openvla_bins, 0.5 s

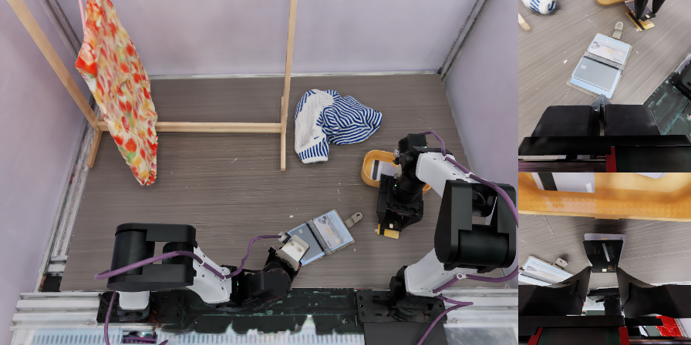R 344 122 990, 3 48 88, 97 19 -13, 53. L 93 219 955, 63 -37 68, 74 55 -39, 0. Camera 960, -3 -50 -87

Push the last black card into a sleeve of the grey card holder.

128 128 128 129 128 128 210 128 128 128 128 128 128 0
